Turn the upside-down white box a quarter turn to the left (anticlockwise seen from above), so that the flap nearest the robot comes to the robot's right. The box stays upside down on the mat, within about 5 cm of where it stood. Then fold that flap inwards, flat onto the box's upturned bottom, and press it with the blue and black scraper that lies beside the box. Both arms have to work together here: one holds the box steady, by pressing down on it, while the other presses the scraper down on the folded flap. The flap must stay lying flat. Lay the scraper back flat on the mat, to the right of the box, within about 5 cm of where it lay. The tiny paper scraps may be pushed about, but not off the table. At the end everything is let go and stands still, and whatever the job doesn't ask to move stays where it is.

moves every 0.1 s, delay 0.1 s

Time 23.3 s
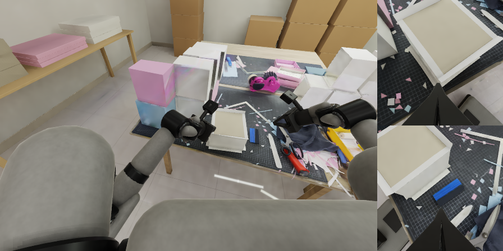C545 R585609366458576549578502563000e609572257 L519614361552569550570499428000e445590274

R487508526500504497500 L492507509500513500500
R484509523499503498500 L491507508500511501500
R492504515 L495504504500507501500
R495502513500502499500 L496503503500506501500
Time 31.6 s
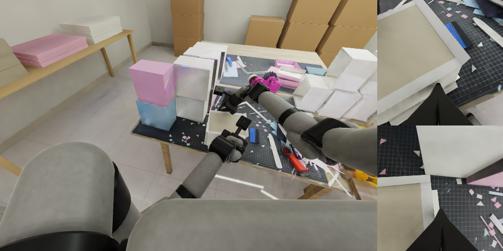C545 R537624404451583527530487595000e574560304 L550627358545563564578508438000e474600267

R504486506 L498497496
R506475506501502499500 L497494493
R510465503503510500500 L495478492499501500500e501500496
R514460502504516502500 L495467491497503501500e502498501
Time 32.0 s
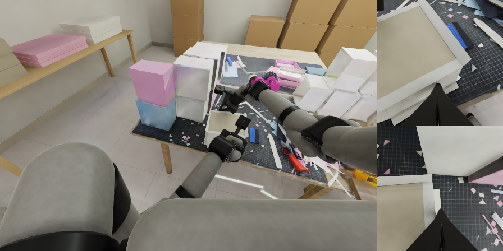C545 R537623404450584524530491595000e574559305 L549625358544563564578508438000e474600266

R522467500506519502514 L499471494495505499500
R528479496505521501508 L502479498495505499500
R531486493504521502513 L501486505496505499500
R533485494505521502506 L501489508496505499500
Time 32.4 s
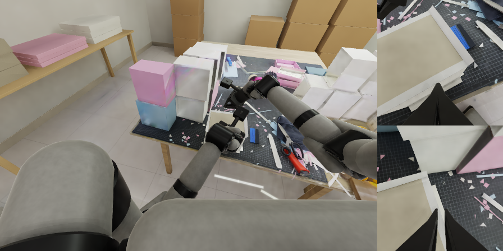C545 R543613400455581539554490583009e585564296 L543615359542567561578509438000e474599269

R535486494505521501514 L501494509496505499500
R533489492505520501510 L502497509496505499500
R533490491505520502516 L502500508495505500500
R534490491505520502511 L502500509495505500500
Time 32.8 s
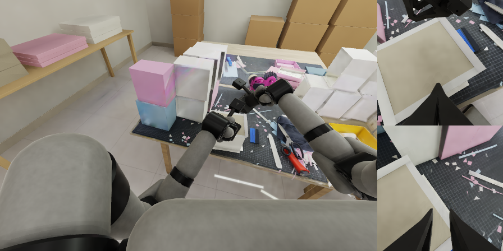C545 R555611395465578552575490565025e590572287 L540613365543569558576507436000e473596276

R534491490504521502517 L503499510495505499500
R533492490504521502511 L502500511495505499500
R530492491504520502516 L502501510495505499500
R529492491505520502511 L502501510496505500500
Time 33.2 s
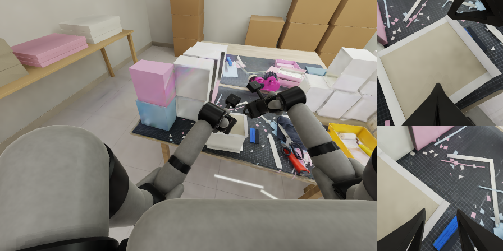C545 R567611390479575562591492541045e589582279 L538613371544572554574505433000e472593282

R530493491505520502515 L503501509496505500500
R529495490504520502510 L503500509496505499500
R527499491504521502513 L503500508496505498500e493485516
R526500493505521502509 L504501507496505499500e493486515
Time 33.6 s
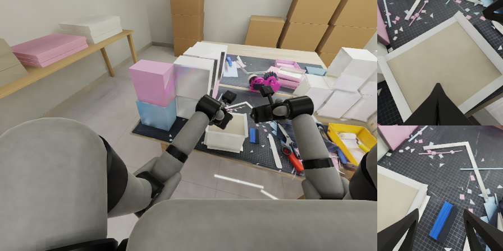C545 R577613385491573568598494519062e582590273 L536614376544575550573504432000e471589287

R521508494504521502508 L502502505497504500500
R518511496504519501500 L500504502498502500500
R511508500503514500500 L504503498498503499500
R512507501502511500500 L505504496498503499500
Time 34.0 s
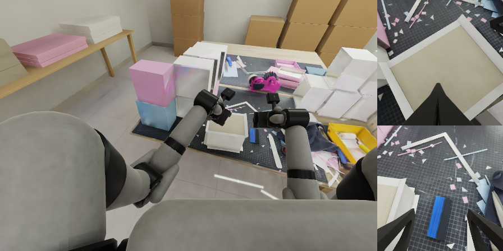C545 R582618382505570571600498494072e569598270 L536614380545576547571501430000e469585291

R511504502502510499500 L505503495498503499500
R510503501502509499500 L505503495
R509502501502507499500 L504503495
R510500502502507498500 L505503495
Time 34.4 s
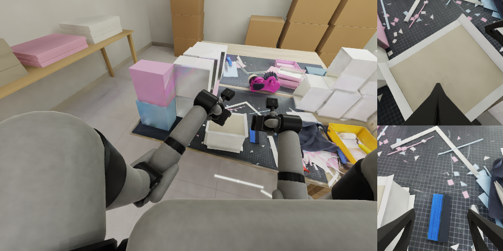C545 R583625381512570571599501483072e562600269 L536615380546576547571501429000e469585291

R511498502502507498500 L505503495
R510498502502506498500 L504503495
R511499501502506498500 L503502496
R511498501501506498500e485499504 L503502496
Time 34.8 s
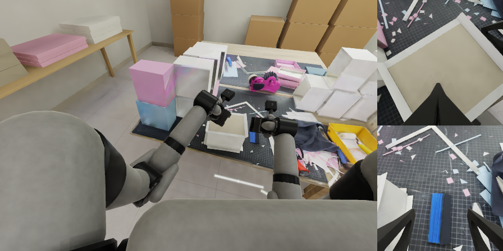C545 R583627381515569571598502478072e559601269 L536615380546576546570500429000e469585291

R510495501501505498500e488498505 L503501497
R507492503501503499500 L501500498
R507491503
R507491503
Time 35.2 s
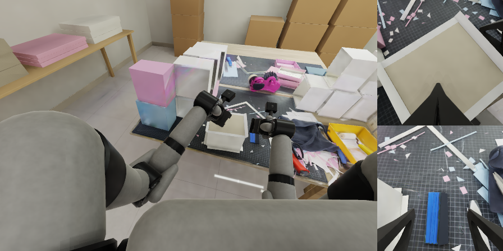C545 R584629381518569570597500475072e555601269 L537616379547576545570500428000e469585291

R507491503
R506493502
R504494502
R502496501
R502498501
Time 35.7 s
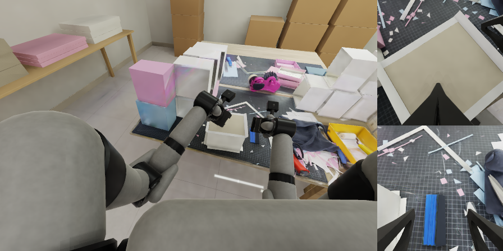C545 R586627381519568570596500474072e555601269 L537616379547576545570500428000e469585291

R501499500
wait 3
R495513500 L501501499
R490525499 L502503498
R490524498 L501503498
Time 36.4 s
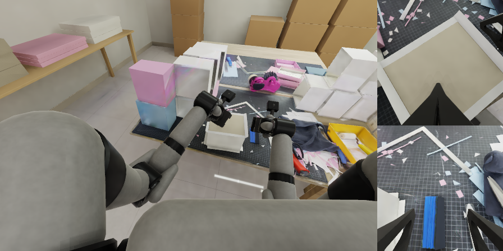C545 R586629382520567571596500473072e555601269 L537616379547576545569500428000e469585291

R490522497 L500504499501501500500
R493517500 L500505499
R492516500e487500499 L499505499
R494516499e487500499 L500506499
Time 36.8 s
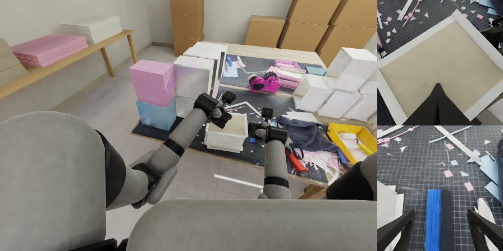C545 R584637381521568571596500472072e553601268 L538617378548575545568500427000e468586291

R495512500 L499507500
R498510500 L498508500
R500509499 L498506500
R499508499 L499507501
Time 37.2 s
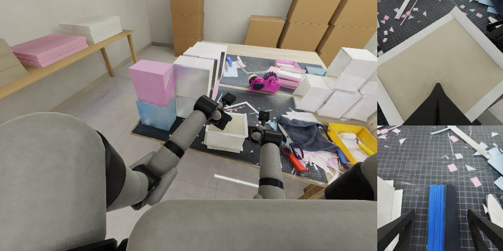C545 R582642382520568571596500473072e550601268 L538619378548575544568499427000e468586290

R500508499 L499508501
R500508499 L498508500
R500507499 L498505501
R499505498 L498505500
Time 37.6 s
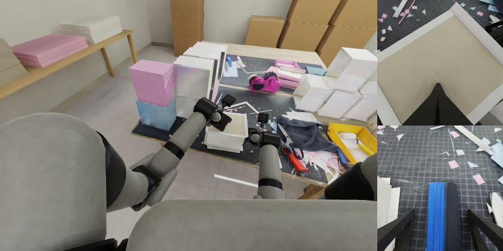C545 R582644382520568571596500473072e550601268 L538621378549575544568499427000e468587290

R499504498 L497505500
R499504498 L498504500
R499504498 L497505500
R499504498 L497505500
R499504498 L497504500
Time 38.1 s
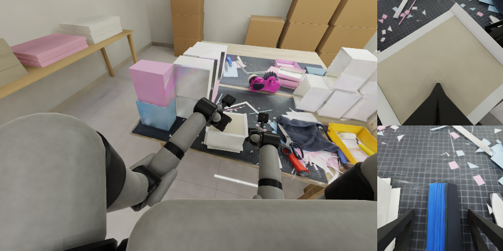C545 R582644382520567571596500473072e550601268 L538621378549575545568499426000e468587290

R499504497 L497504499
R499504497 L498504499
R500504498 L498503500
R499504498 L498504500
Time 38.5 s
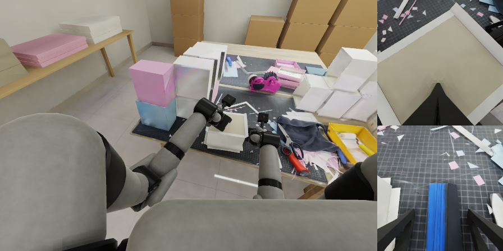C545 R582644382520567571596500473072e550601268 L538621378549575545568500427000e468587290

R499504497 L498504499
R499504498 L498503499
R499504498 L498504499
R499502498 L498504499499500501507
R499500497 L498505499
R499499498500500500495 L498504499
R500499498500500500495 L497504499
R500500498500500500494 L497504499
R500500498499500500494 L497504499
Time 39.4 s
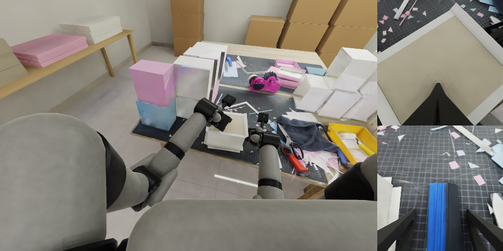C545 R582644382520567571596500473068e550601268 L538621378549575545568500426000e468587290

R500500498499500500494 L497504499
R500500498499500500494 L497504499
R500499499500500500494 L497504499
R500499499500500500494 L497504499
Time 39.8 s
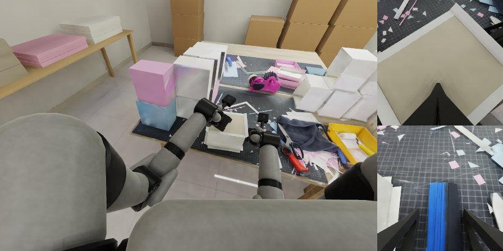C545 R582644382520567571596500473060e550601268 L538621378549575545568500426000e468587290

R500500499500500500494 L497504499
R500500499500500500494 L497504499
R500499499500500500494 L497504499
R500500500500500500494 L497504499
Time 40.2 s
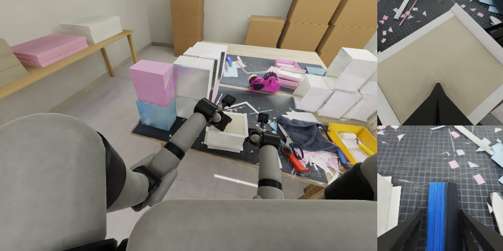C545 R582644382520567571596500473051e550601268 L538621378549575545568500426000e468587290

R500500500500500500494 L497504499
R500499500500500500494 L497504499
R500500500500500500494 L497504499
R500499500500500500495 L497504499
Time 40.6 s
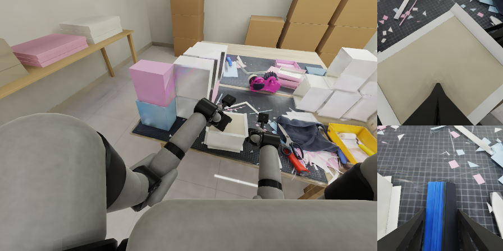C545 R582644382520567571596500473044e550602268 L538621378549575545568500426000e468587290

R500500500500500500495 L497504499
R500492500500500500507 L497504499
R500485500 L497504499
R499481501500493500500 L497504499
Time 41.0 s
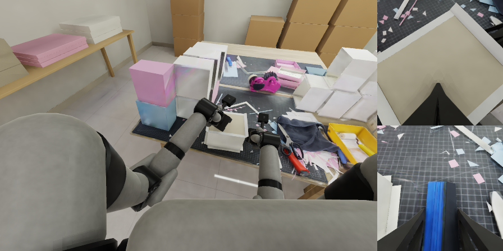C545 R582644381520568571596500473044e550602268 L538621378549575545568500426000e468587290

R499476505502486500500 L497504499
R500474505503482500500 L497504499
R499473506503482501500 L497504499
R498472507503482501500 L497504499
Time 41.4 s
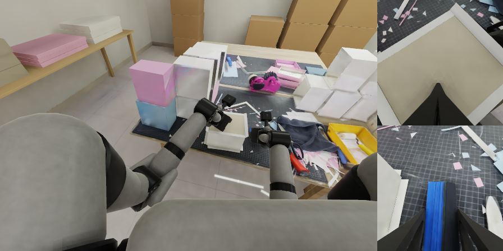C545 R582640379506569572599501490044e559602264 L538621378549575545568500426000e468587290

R498472507503482500500 L497504499
R499473506504482500500 L497504499
R498473505503482500500 L497504499
R499474505503484500500 L497504499
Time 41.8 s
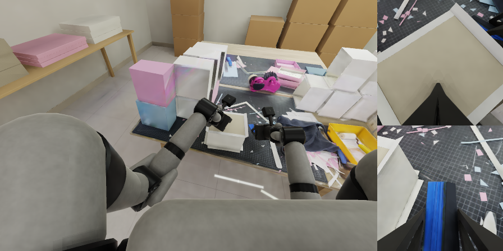C545 R581634379487569571599504515044e572600263 L538621378549575545568500426000e468587290

R501474506504486500500 L497504499
R500477506504489500500 L497504499
R499484505503493500500 L497504499
R498484505502494500500 L497504499
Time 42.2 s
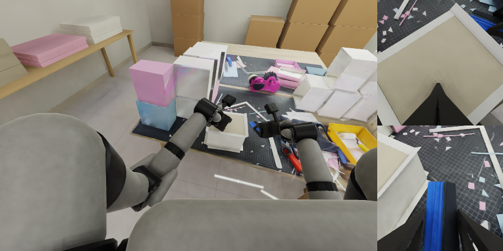C545 R581629379476568569595504530044e580596262 L538621378549575545568500426000e468587290

R497483505502492501500 L497504499
R498481505503491500500 L497504499
R499482505503491500500 L497504499
R500487504502494500500 L497504499
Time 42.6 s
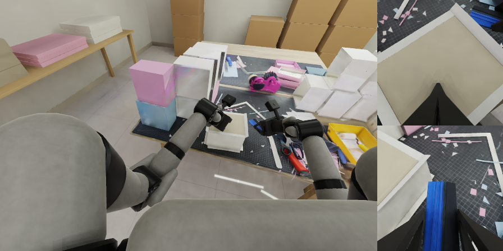C545 R580625380468567567591504540044e585594262 L538621378549575545568500426000e468587290

R500489504502497500500 L497504499
R499490504 L497504499
R498491504 L497504499
R498491504 L497504499
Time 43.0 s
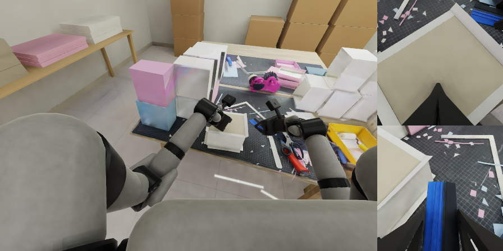C545 R581625380466567566590504543044e587593263 L538621378549575545568500426000e468587290

R498491504 L497504499
R499493504 L497504499
R499495502 L497504499
R499496501 L497504499
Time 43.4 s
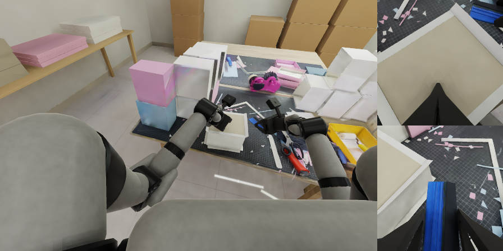C545 R581623381465566566590503544044e587592263 L538621378549575545568500426000e468587290

L497504499
L497504499
L497504499
L497504499
L497504499
R496502502501499506490 L497505499499499501490
R491504504503499511490 L497505499
R490506503503500515490 L497505499
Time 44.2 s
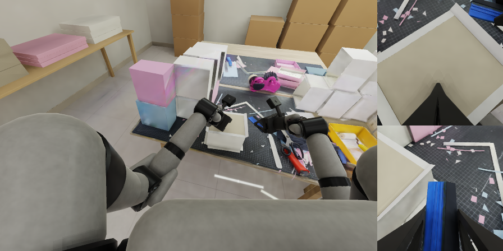C545 R580622381461563567589507545044e586593263 L539621378549575545568500426000e468587290

R487506501502500517490 L497505499
R492501500502500516490 L497505499
R495496500502500514490 L497505499
R493492502502500508490 L497505498
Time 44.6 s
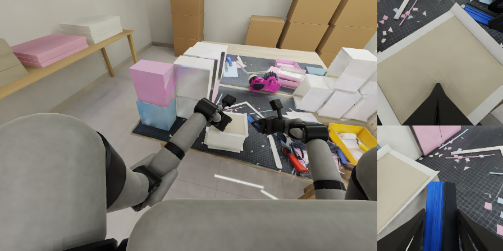C545 R576623382449551569586523546044e582595263 L539621378549575545568500427000e469587290

R490490503 L497506498
R485491503499500496490 L497505498
R481492505498500491490 L497505498
R476492504497500486490 L497505498
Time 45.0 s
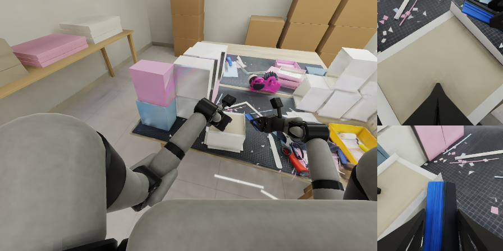C545 R573619383448550569585525546044e581596264 L539621378549575545568500427000e469587290

R478492501497501484490 L497505498
R479495501497500483490 L497505498
R483500503497500483490 L497505498
R491507504498500490490 L497505498
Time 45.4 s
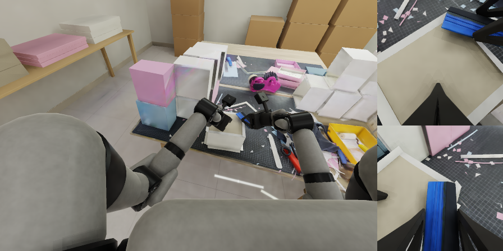C545 R563618383460563566589509545044e581594266 L539621378549575545568500427000e469587290

R495510503500501496490 L497505498
R501514502 L497505498
R500515500 L497505499
R498512493 L497505499
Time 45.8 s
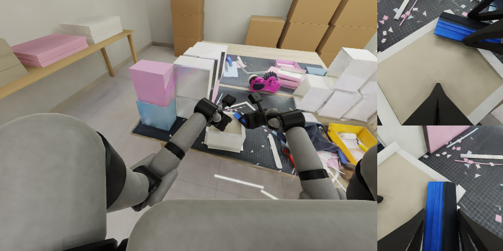C545 R561619385464565567589503545044e581594268 L539621378549574545568500427000e469587290

R497510486 L497505498
R496510479 L497505498
R497511477 L497505498
R499511479 L497505498
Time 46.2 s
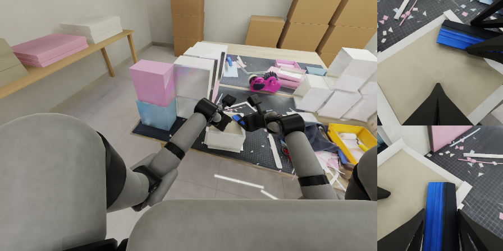C545 R560620381464564568589503546044e580595264 L539621378549574545568500427000e469587290

R500510486 L497505498
R500510488 L497505498
R500510488 L497505498
R500510487 L497505499
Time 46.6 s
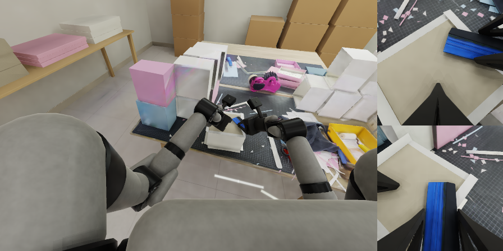C545 R559620378464564568589502546044e580597261 L539621378549574545568500427000e469587290

R499510487 L497505499
R499510487 L497505498
R499510487 L497505498
R500510489 L497505499
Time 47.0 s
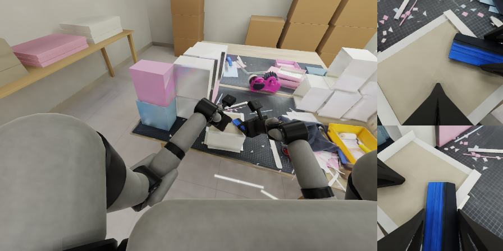C545 R558620374464564568589502545044e580597258 L539621378549574545568500427000e469587290

R501509492 L497505499
R501509494 L497505498
R501510495 L497505499
R501509495 L497505499
R501510495 L497505498
R501509495 L497505499
R502508495 L497505499
R502508495 L497505498
R501508495 L496505499
R501508496 L497505499
R501509496 L497505498
R501508496 L497505498
R501508496 L497505499
R501508496 L497505499
R501508496 L496505499
R501508496 L496505498
R500502498 L498502499
R500496500 L500499500
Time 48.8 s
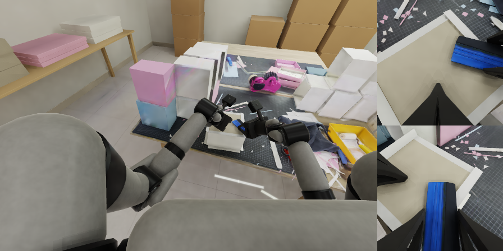C545 R558620373464564568589502545044e580598257 L539621378549574545568500427000e469587290

R505489502498503500490 L500494500
R510481505499506500490 L499489499
R521482511501512499490 L499485499
R531485516503517498490 L501480500
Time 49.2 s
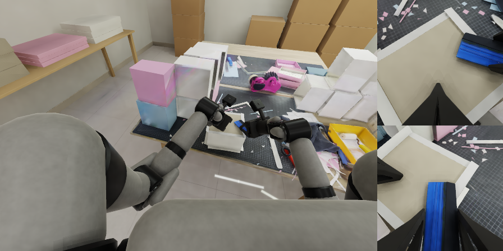C545 R561619372468568566592505539044e579598259 L538621377547576544569499427000e469586290

R533488518503519499490 L502478501
R534492517502520499490 L503476501
R531495517502520498490 L503475501
R528497517502520498490 L502475500
